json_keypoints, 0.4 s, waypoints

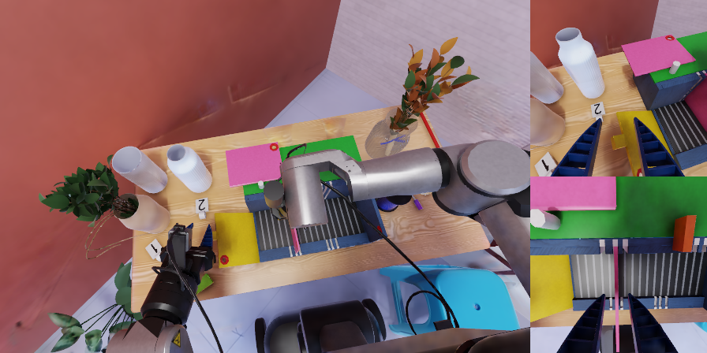R 361 66 186, 15 -1 -99, -3 -100 0, 29. L 347 316 248, 80 -22 -56, -27 -96 -2, 40. Camera 199 138 895, 37 -2 -93, -19 -98 -5
{"right": {"points": [343.8, 67.0, 305.2, 362.1, 90.5, 186.4, 360.7, 41.6, 186.5]}, "left": {"points": [251.0, 342.3, 315.8, 338.3, 287.3, 247.6, 354.8, 345.1, 248.6]}}

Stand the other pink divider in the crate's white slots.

{"right": {"points": [343.7, 66.9, 305.1, 362.1, 91.2, 186.4, 360.7, 40.9, 186.5]}, "left": {"points": [316.6, 331.8, 282.7, 408.8, 281.4, 217.5, 432.9, 331.3, 240.6]}}
